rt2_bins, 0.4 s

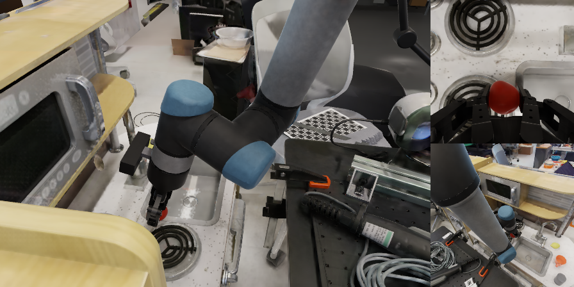R 604 -72 59, 29 2 -96, 8 -100 0, 36. Camera 394 322 558, 17 -78 -60, -98 -21 0

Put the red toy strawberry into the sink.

0 128 126 128 128 129 128 254
